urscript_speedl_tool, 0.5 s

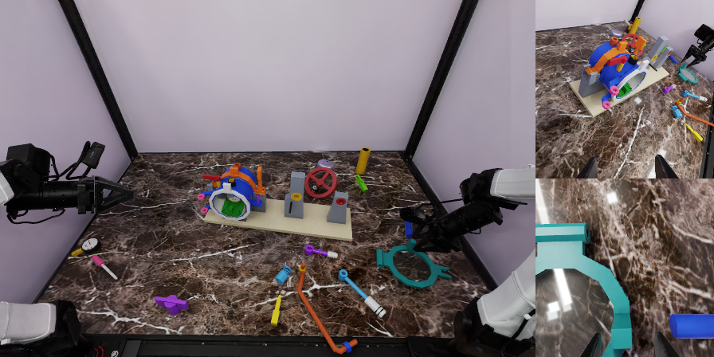R 392 596 429, -48 86 16, 30 -1 95, 39. L -339 412 444, 83 37 42, 55 -40 -73, 44. Camera 634, -1 65 76, 100 2 0

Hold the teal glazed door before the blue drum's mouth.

speedl(in_tool([0.001, -0.008, 0.015, 0.02, 0.00, 0.02]), a=5) # right
rq_move(150) # right
speedl(in_tool([0.002, 0.001, 0.001, 0.00, 0.01, 0.01]), a=5) # left
rq_move(136) # left
